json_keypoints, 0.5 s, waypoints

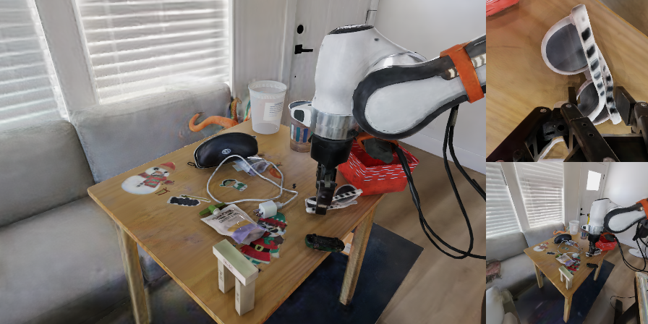R 489 55 20, -1 -1 -100, -39 92 0, 44. Camera 328 586 445, 48 -70 -52, -82 -57 1
{"arm": {"points": [490.7, 55.4, 140.0, 501.9, 25.4, 20.0, 476.7, 84.2, 20.0]}}

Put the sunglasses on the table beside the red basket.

{"arm": {"points": [492.8, 57.0, 136.5, 497.5, 45.4, 16.6, 488.0, 67.5, 16.5]}}
